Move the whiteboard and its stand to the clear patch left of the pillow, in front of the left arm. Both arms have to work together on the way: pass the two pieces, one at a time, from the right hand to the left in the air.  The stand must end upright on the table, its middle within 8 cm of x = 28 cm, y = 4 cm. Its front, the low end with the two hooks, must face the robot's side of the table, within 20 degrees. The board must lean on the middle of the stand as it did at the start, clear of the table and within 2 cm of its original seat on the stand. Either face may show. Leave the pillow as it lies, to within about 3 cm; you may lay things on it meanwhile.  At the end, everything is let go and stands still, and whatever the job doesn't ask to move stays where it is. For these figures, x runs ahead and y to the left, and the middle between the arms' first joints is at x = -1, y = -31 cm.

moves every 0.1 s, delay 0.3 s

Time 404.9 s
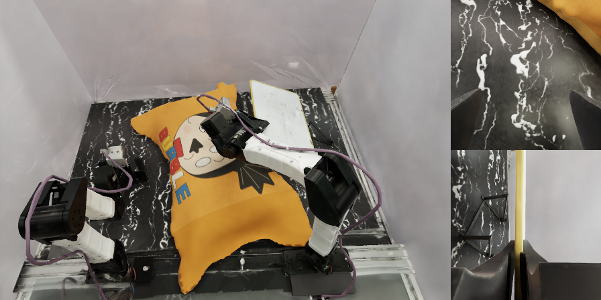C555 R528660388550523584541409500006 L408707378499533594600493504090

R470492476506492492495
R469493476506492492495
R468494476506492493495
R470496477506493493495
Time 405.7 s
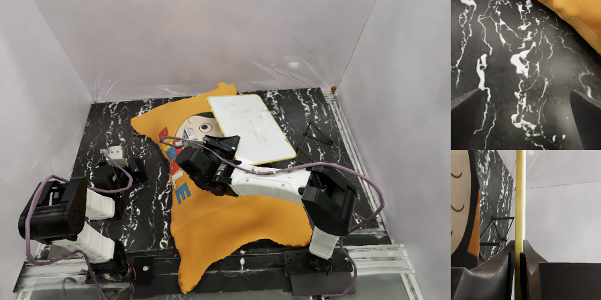C555 R503660372523515596528404508006 L408707378499533594600493504090

R465517479503493491495
R467517479503493492495
R467517479503493492495
R469516480503494493495
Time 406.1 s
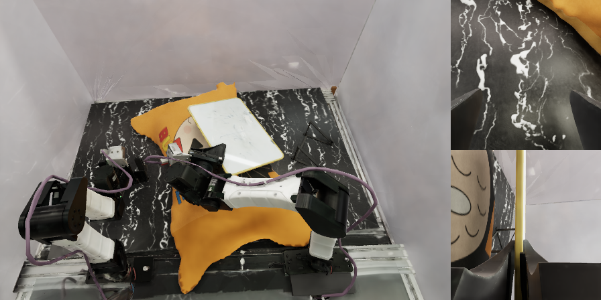C555 R492662365512512599524403509006 L408707378499533594600493504090

R473515483503495494495
R478513486503497495495
R487514491503499497495
R493514495503501498495
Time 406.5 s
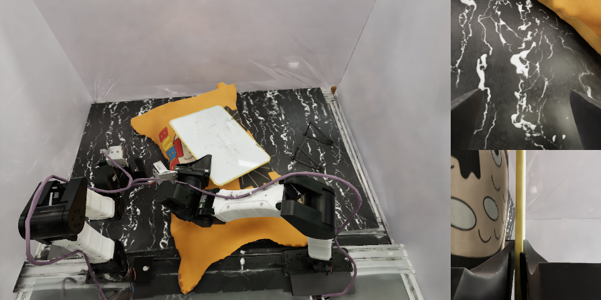C555 R481666359501511599517402511006 L408707378499533594600493504090

R497515498502502499495
R500516498502503498495
R501517498502503498495
R501517497502502498495
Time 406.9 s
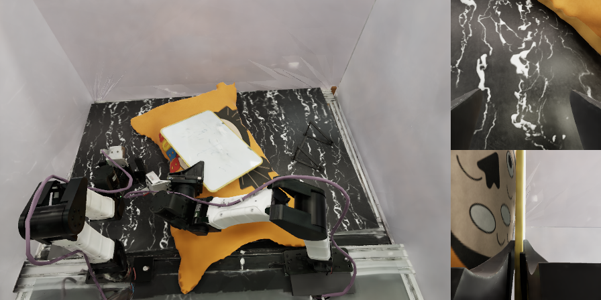C555 R476670356497510599514402511006 L408707378499533594600493504090

R501517497502502499495
R501516496502502498495
R501513497502502498495
R501511497502502498495
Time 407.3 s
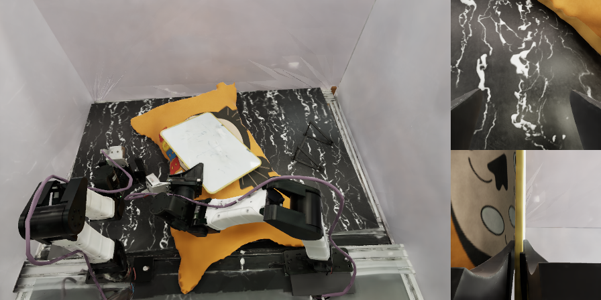C555 R475673356497510599514402511006 L408707378499533594600493504090

R502511497501502498495
R502510497501502498495
R502510497501502497495
R502510497501502497495
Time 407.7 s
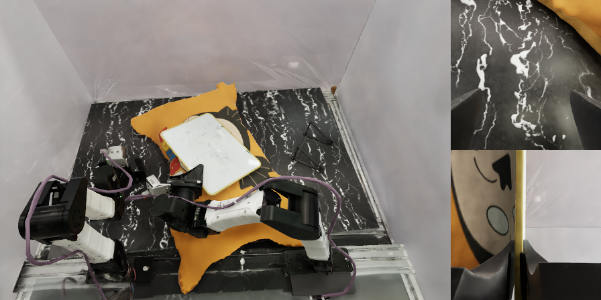C555 R475674356497510599514402510006 L408707378499533594600493504090

R502509498501502497495
R501507499
R500505500
R499504500
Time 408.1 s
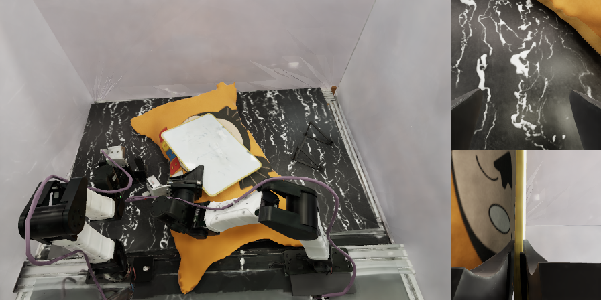C555 R475675355498509600513401509006 L408707378499533594600493504090

R499503500
R499503500
R499503500
R499503500
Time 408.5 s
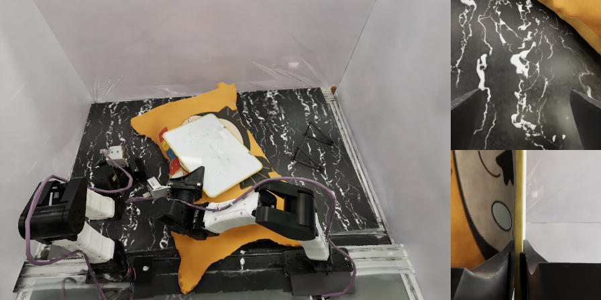C555 R476676355500508600512401508006 L408707378499533594600493504090

R499503500
R499503500
R499503500
R499502501
R499502501
R498502500
R498502501499499501537
R498502501499499501537
R499500501500499500532
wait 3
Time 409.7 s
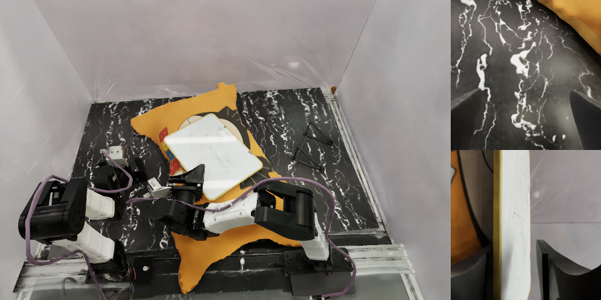C555 R476677355500508600512401508038 L408707378499533594600493504090

hold
R489499490500495500500
R477497480501491500500
R471485476498489502500
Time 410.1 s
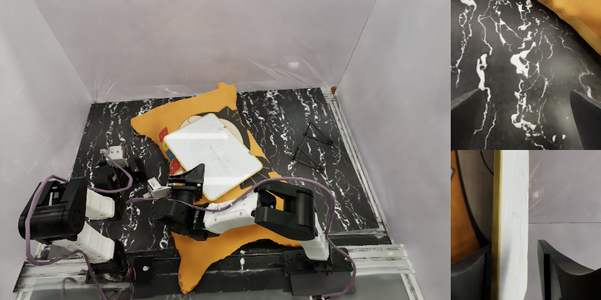C555 R476676355500508600512401508040 L408707378499533594600493504090

R470472475496490504500
R486447491491495507500
R501425505487500511500
R512432508489503510500
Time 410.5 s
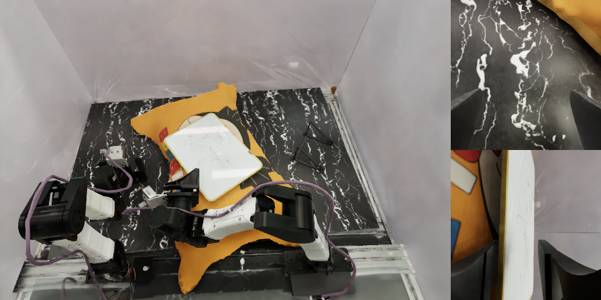C555 R471678350490510599510401511041 L408707378499533594600493504090

R531446514489504509500
R543470516489504505500
R548483519487503503500
R540484515490503504500
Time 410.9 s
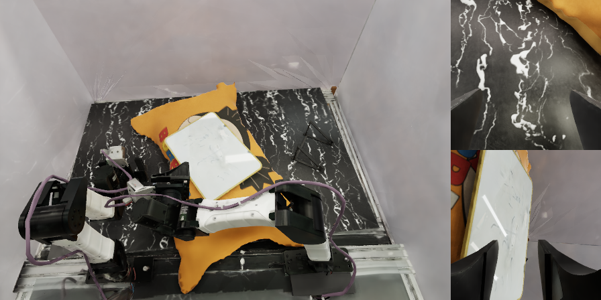C555 R466663349485519597518404522041 L408707378499533594600493504090

R540484514491503505500
R540487514491502506500
R546490517490502506500
R540488516493502506500
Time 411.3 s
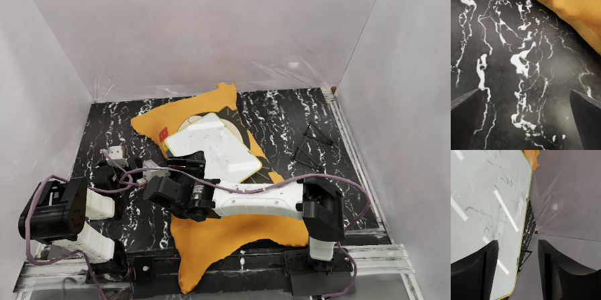C555 R477659355487531594521408533041 L408707378499533594600493504090

R539485515493502507500
R537486514493501508500
R543489517491501507500
R538489515494502506500
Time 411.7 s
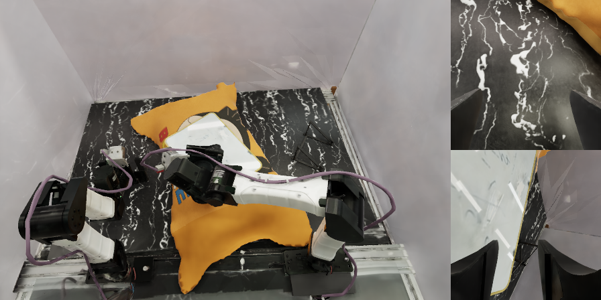C555 R489660360488540591524413542041 L408707378499533594600493504090

R536487514494501505500
R535489513493499505500
R540491516491499504500
R537489514494499504500
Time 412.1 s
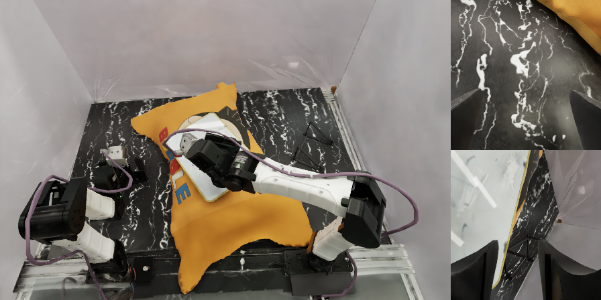C555 R499660365489548587531418549041 L408707378499533594600493504090

R535487513494498504500
R533489512493497504500
R539490516492498504500
R534488514494499503500
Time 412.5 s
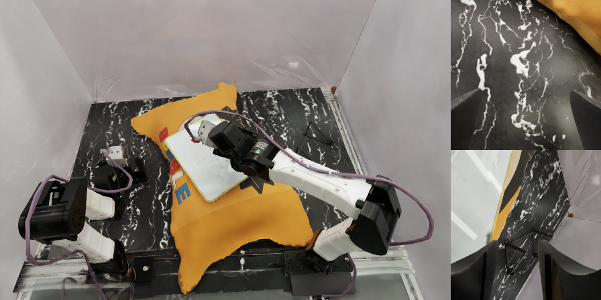C555 R511660371488556582536425556041 L408707378499533594600493504090

R531485513495497504500
R529481513496496505500
R535477517495496507500
R530473516499498506500
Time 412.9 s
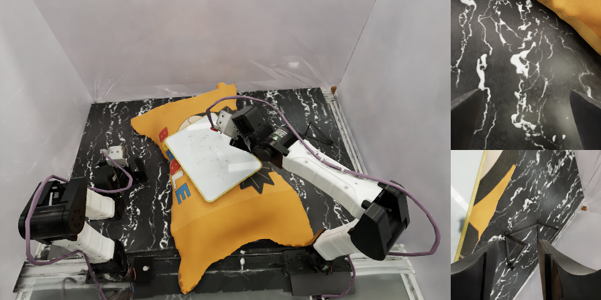C555 R523663376489565575540433563041 L408707378499533594600493504090

R527473516498496506500
R526477516497495505500
R532479520495495505500
R529482519496497504500
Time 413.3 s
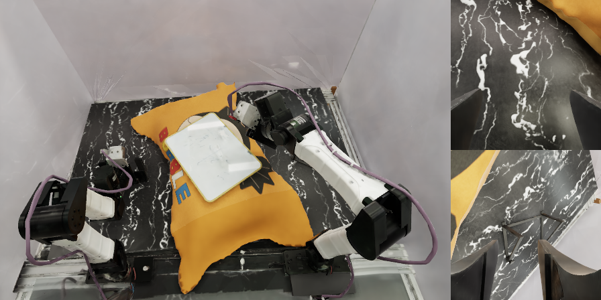C555 R534663381488571570544441568041 L408707378499533594600493504090

R527487517495496503500
R527489515494495504500
R533488519494495505500
R530487516496496503500
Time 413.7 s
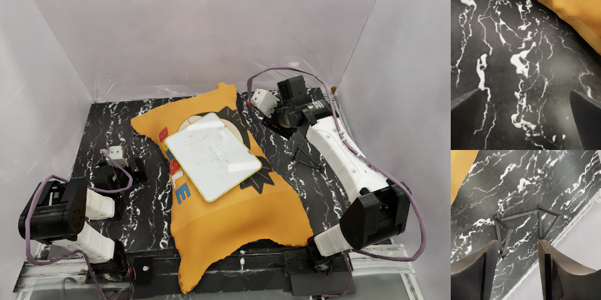C555 R545661387485576564548449571041 L408707378499533594600493504090

R528492514496495503500
R526495513495494503500
R532497517494495505500
R530496515496497503500
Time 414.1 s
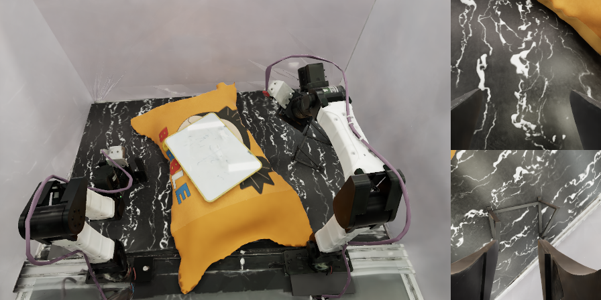C555 R555663392482581556551459575041 L408707378499533594600493504090

R528501512495496503500
R525504510495495503500
R529506514495495504500
R526505512497497503500
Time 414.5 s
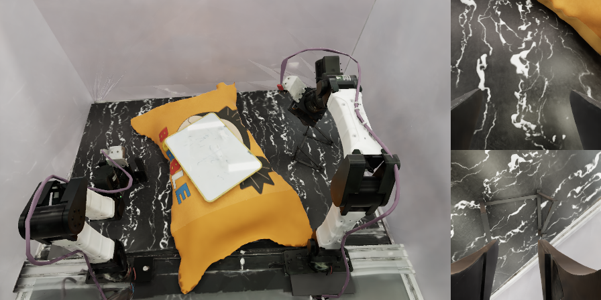C555 R566667397479585549554468578041 L408707378499533594600493504090

R526510509496497503500
R522511508497496503500
R526513512497496504500
R523510511498497503500
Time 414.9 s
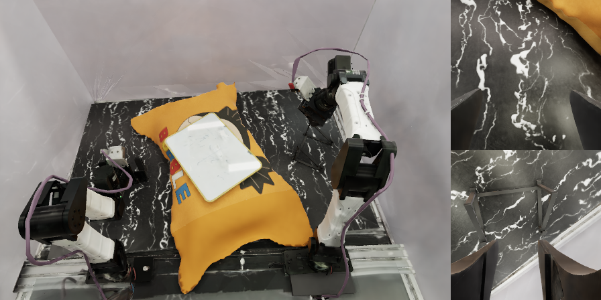C555 R574673400476588541555478581041 L408707378499533594600493504090

R524513510497497503500
R522514509497496503500
R523515511498496503500
R521513509498497503500
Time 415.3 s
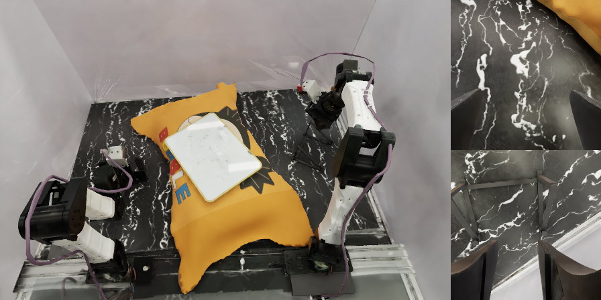C555 R582682403473590534556486582041 L408707378499533594600493504090

R519512507498497503500
R515506507499497502500
R513502508501497502500
R512501506501497502500
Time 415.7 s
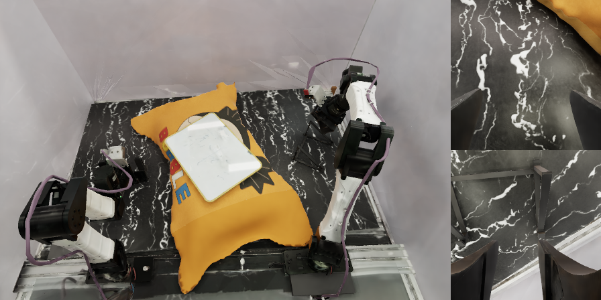C555 R588691405471592528557493582041 L408707378499533594600493504090

R511500505501497502500
R510497505501497501500
R508496504501497501500
R507495504501497501500
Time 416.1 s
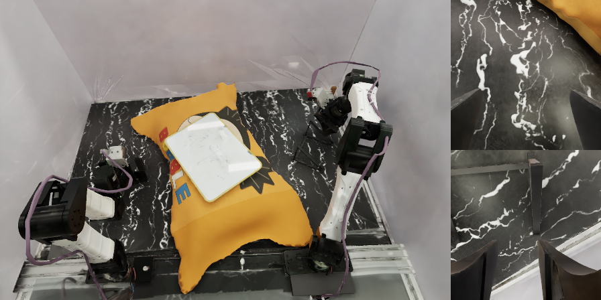C555 R592696407469592525557497582041 L408707378499533594600493504090

R507495503501497501500
R508495503501498501500
R507494502501498501500
R505492502502498501500
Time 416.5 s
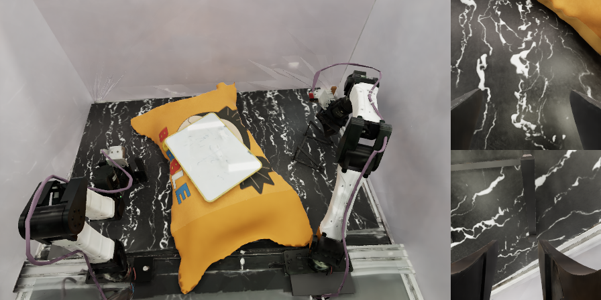C555 R594698408469592523556499583041 L408707378499533594600493504090

R503490502503497501500
R502489502503497501500
R502488502503497501500
R502489502503498501500
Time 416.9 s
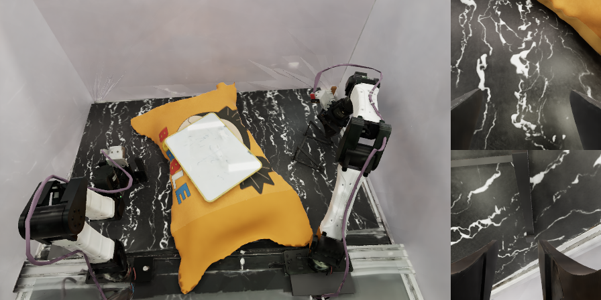C555 R596700408468592521557500582041 L408707378499533594600493504090

R502490502503498500500
R501494501
R499496500
R499496501
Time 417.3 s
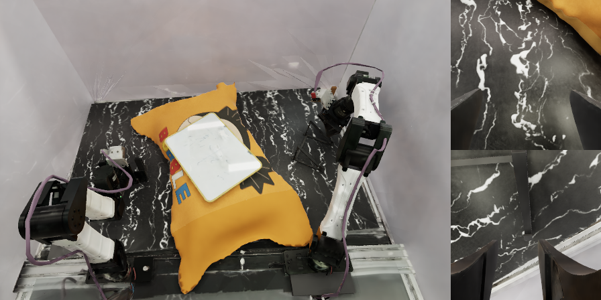C555 R596698409467592523556499583041 L408707378499533594600493504090

R500497501
R500497501
R500497501
R500497501
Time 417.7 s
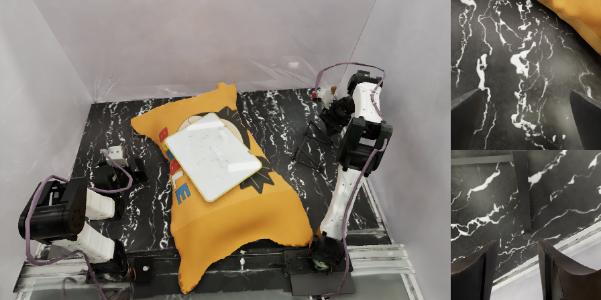C555 R596698408467592523555499584041 L408707378499533594600493504090

R500497501
R500497501
R500497501
R499498500
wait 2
R494507505501500502500
R489514510
R486519513502500503500
R488520510501500503500
R486524508500500504500
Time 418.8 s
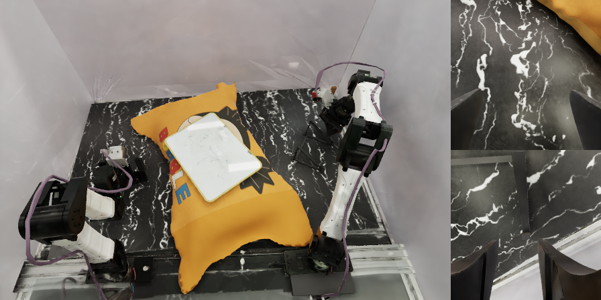C555 R596698409467591524555498584041 L408707378499533594600493504090

R488523507499500504500
R490524507499500504500
R489524506499500504500
R490527505498500504500
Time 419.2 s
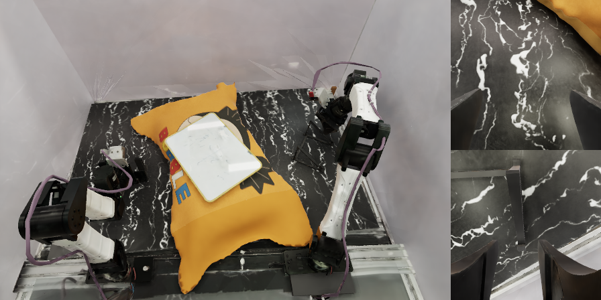C555 R594699412466590526554496584041 L408707378499533594600493504090

R490529504497501504500
R490529504497501504500
R490529503497501504500
R491528501496500504500
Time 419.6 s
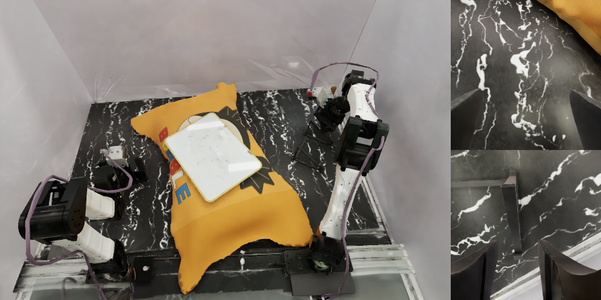C555 R592700414464589528553494584041 L408707378499533594600493504090

R492526500496500503500
R494524499496501503500
R494522499496501503500
R494521498496501503500
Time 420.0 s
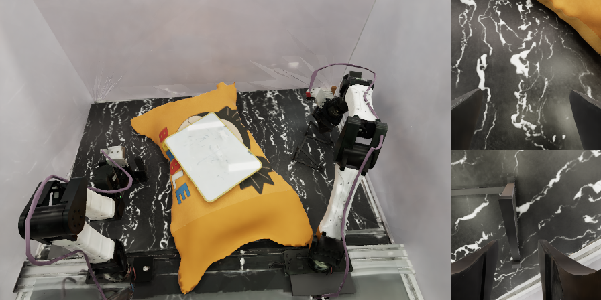C555 R591702416463588529553494584041 L408707378499533594600493504090

R494521497495501503500
R495520497496500502500
R497514497497500501500
R498506498
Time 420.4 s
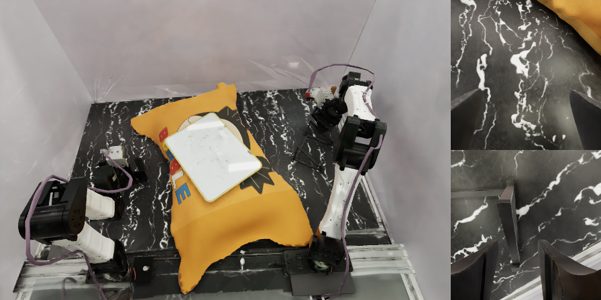C555 R590703416463588530553494584041 L408707378499533594600493504090

R500498501
R501496502
R501496501
R501496501
